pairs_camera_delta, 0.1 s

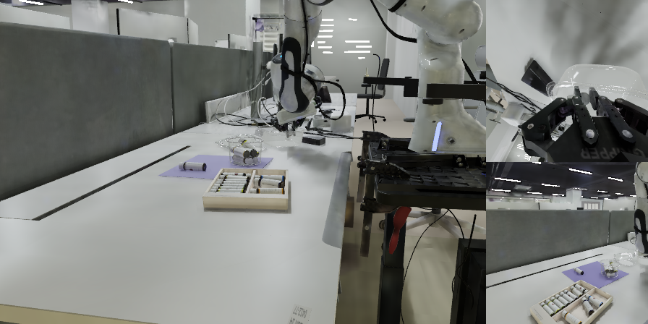R 178 -108 1835, 15 68 72, -96 27 -5, 21. Camera 306, 0 -98 -20

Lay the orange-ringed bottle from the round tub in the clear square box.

position x=+0 y=+2 z=+3 rotation rx=+0.1 ry=-0.1 rz=-0.2 grip=-21
